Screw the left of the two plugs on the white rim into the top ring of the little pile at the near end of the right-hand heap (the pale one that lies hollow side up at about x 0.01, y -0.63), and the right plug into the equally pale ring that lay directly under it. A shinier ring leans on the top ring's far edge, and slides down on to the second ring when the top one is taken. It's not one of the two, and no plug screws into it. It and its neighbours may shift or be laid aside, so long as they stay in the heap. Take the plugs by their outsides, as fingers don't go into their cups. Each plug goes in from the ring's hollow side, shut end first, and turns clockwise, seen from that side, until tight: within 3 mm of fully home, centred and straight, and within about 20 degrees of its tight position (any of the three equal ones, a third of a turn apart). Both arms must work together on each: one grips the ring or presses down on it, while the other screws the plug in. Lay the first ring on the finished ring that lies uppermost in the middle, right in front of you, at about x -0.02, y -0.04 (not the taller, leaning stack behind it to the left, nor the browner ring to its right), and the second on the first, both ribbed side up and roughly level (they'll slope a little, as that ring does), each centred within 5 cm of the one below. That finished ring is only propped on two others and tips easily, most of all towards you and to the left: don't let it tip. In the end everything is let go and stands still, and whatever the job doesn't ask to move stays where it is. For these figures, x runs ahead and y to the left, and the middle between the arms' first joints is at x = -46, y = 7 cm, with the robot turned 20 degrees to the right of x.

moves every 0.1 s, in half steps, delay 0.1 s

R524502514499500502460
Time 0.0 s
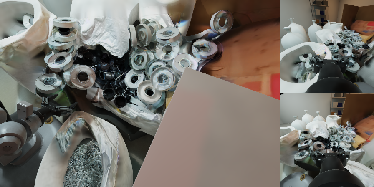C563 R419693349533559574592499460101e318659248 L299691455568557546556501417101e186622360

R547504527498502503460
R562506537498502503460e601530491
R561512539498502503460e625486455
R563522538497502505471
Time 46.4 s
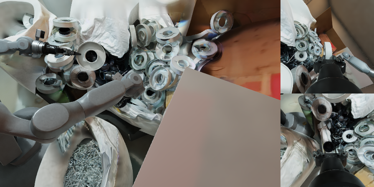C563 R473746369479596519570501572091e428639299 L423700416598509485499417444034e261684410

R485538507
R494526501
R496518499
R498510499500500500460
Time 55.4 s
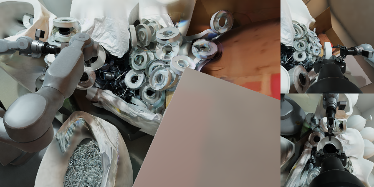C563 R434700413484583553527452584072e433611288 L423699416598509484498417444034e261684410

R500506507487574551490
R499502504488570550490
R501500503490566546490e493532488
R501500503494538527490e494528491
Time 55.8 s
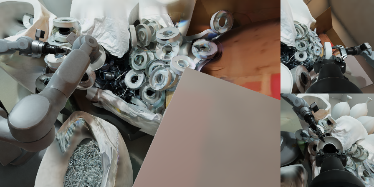C563 R434701414481582554574475563072e433613289 L423699417598509485499417444034e261684410

R501498506500510507490 L499500494
R504494508 L500502493
R504494508 L500502493
R503494509 L500502493
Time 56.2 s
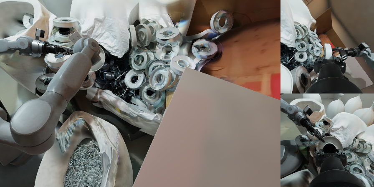C563 R433702413480582554581483556072e432616287 L423699417598509485499417444034e261684410

R503494509 L499502494
R504494508 L499500494
R503494507 L499500494
R503494507 L500502493
R503496507 L499502494
R504496505 L499502494
R502496504 L500502493
R502496504 L500502493
R503496502 L498502492
R503496502 L498502492
R503496502 L498502492
R503496502 L498502492
R503496502 L498502492
R503496502 L498502492
R503496502 L498502492
R503496502 L498502492
R502498501 L501500496
R500498500 L501498498
R500498500500500500514
R499500497500500500511 L499500494
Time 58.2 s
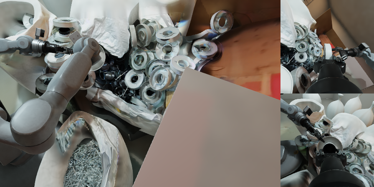C563 R434701414481581555581482555072e432616288 L423699418599508485499417444034e261684411

R499502497500500500509 L499500494
R497506493 L499498497
R496506492 L499498497
R495506494
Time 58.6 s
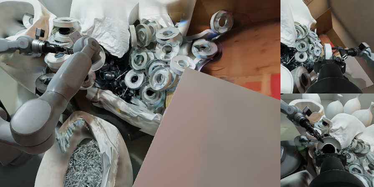C563 R434700415481581555581482555082e432616287 L423699418598509485499417444034e261684411

R496504495
R500490486
R507474476 L500496500
R518452456 L502494504
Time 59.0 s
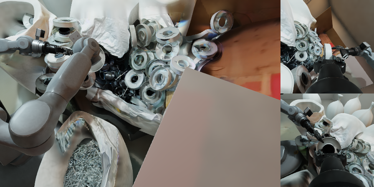C563 R435699413481581555581482555082e432615285 L423700417598510484499417444034e260684411

R522440440 L503488507
R527448439 L479468510512498496490
R526462445 L453450512523498494490
R519480455 L427446515556496492490
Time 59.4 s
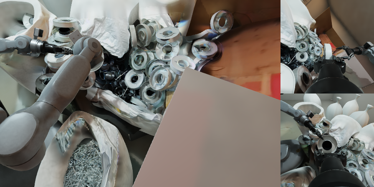C563 R440688402481581556581481555082e429611276 L420698418598510485499420439034e257682412

R517488465 L416450513585494493490
R506498480 L418462507594494497490
R502504489 L425470500593496498490e421458513
R498506496 L430482503594496501490e428460509
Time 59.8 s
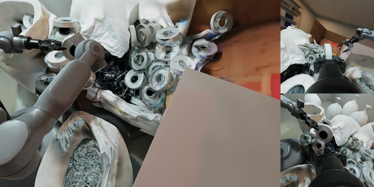C563 R443685397481581556581481555082e428609272 L402690422599514498501478403034e238673418

R498506496 L431490509593494503490
R498506496 L434496511594496508490
R498506496 L435506506592496514490
R497504498 L435514514591496516490
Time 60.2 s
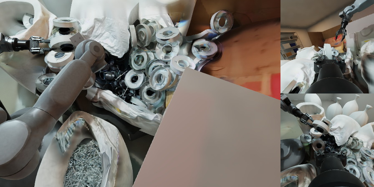C563 R443685397481581555581481555082e428609272 L390691425598516511504538408034e227665420

L433524513591496519490e460464502
L432544519590494525490e465470498
L430556520587494528490
L440568527559496521490
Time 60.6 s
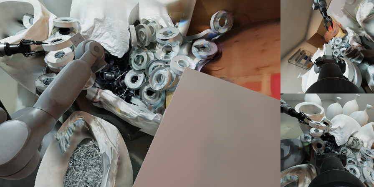C563 R443685397481581555581482555082e428609272 L376698429594520527495588452034e219658421

L449582528528494512490
L466574528511496505490e493512478
L479558520e497516479
L494522515
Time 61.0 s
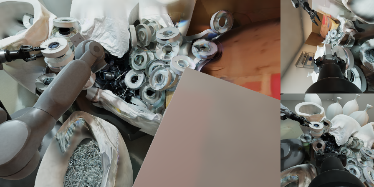C563 R443685397481581555581482555082e428609272 L367714433592522532488595470034e217657420

L498504511
L503492502
L503492502
L503492502
L503492502
L502494501
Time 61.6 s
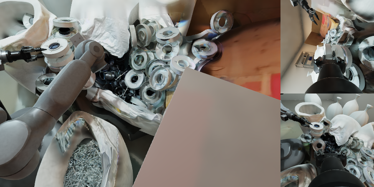C563 R443685397481581555581482555082e428609272 L366715434592522533488595470034e217658419

hold
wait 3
L507508500
L514516500497500501490
L517522500493500503490
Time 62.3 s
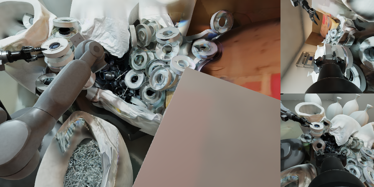C563 R443685397481581555581482555082e428609272 L367715434592521533489595470034e218659419

L514526497493500503490
L511524495
L505522496
L502516497
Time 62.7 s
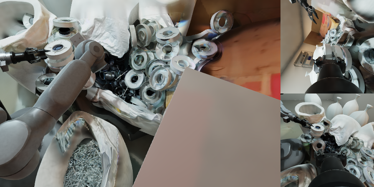C563 R443685397481581555581482555082e428609272 L370719434592523533489594467034e220662418

L501510498
L501506498
L501504498
hold
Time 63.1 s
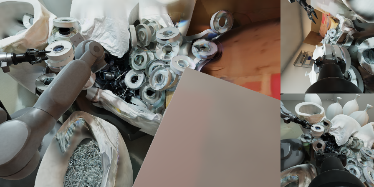C563 R443685397481581555581482555082e428609272 L370720434592523533488594467034e221663417

hold
L500502500499500502514
L500502500499500502511
L498502499500500500509
L496506499
L497506501
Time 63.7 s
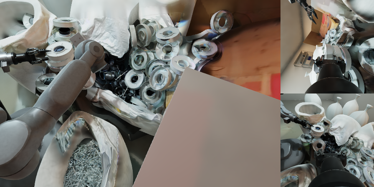C563 R443685397481581555581482555082e428609272 L371720434592522533489594467043e221663418

L498504499
hold
L491502492
L482502483
L469498474
L462496467
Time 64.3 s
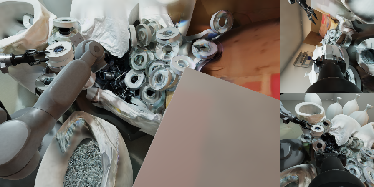C563 R443685397481581555581482555082e428609272 L368720432592523532488594467043e219662417

L450498463
L440498464
L446500473
L459500482
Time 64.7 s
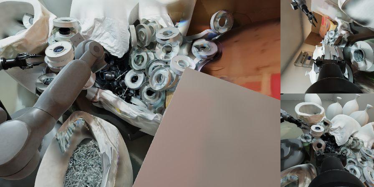C563 R443685397481581555581482555082e428609272 L358720425592523532488594467043e213657416

L480498494
L492500497
hold
hold
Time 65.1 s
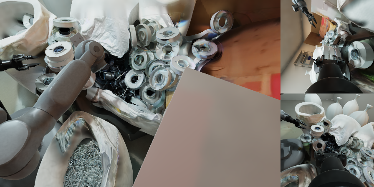C563 R443685397481581555581482555082e428609272 L354720423592523532488594467043e211654415

hold
hold
hold
hold
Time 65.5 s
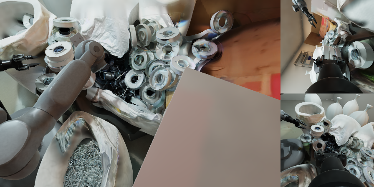C563 R443685397481581555581482555082e428609272 L354720423592523532488594467043e211654415

hold
hold
hold
hold
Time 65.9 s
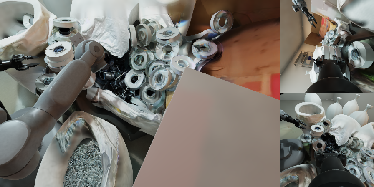C563 R443685397481581555581482555082e428609272 L354720423592523532488594467043e211654415

hold
hold
hold
hold
